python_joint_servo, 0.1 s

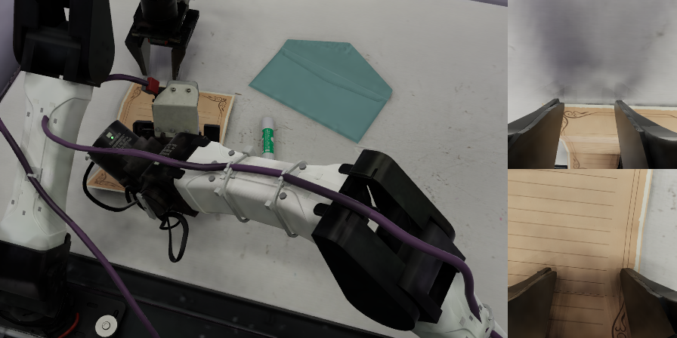R joints 73 141 113 -33 43 50, 258 200 21, 76 15 -63, 19 -98 0, 59. L joints 0 144 129 -78 -1 -6, 440 305 20, -5 2 -100, 9 -100 -3, 46. Camera -120 -10 702, 50 13 -86, 26 -97 0
right.servo_j([1.272, 2.460, 1.966, -0.579, 0.757, 0.877])
right.gripper.move(0.059)
left.servo_j([-0.003, 2.516, 2.248, -1.365, -0.017, -0.100])
left.gripper.move(0.046)

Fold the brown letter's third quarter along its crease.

right.servo_j([1.275, 2.463, 1.941, -0.557, 0.756, 0.877])
left.servo_j([-0.002, 2.529, 2.227, -1.343, -0.004, -0.099])
